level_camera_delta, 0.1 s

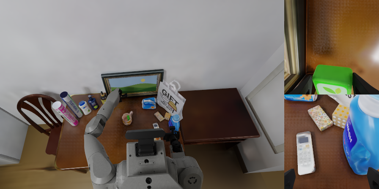R 220 1298 463, -7 63 77, 100 2 7, 89. L -284 1379 845, -17 97 18, 27 22 -94, 49. Camera 1476, -1 83 55, 100 2 0

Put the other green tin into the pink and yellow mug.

L510471470506502480485
